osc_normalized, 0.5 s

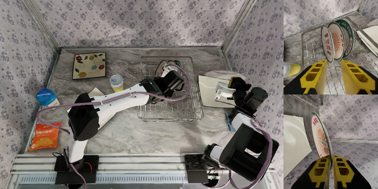R 348 -443 194, 98 -5 -17, 17 -1 99, 4. L 340 -116 180, 72 -23 -65, -37 -92 -9, 29. Camera -111 -4 852, 50 0 -87, -1 -100 -1

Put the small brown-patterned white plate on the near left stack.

[0.002, 0.005, 0.010, -0.002, -0.006, 0.007, 1.00, 0.001, -0.003, 0.001, 0.000, 0.000, 0.000, 0.39]
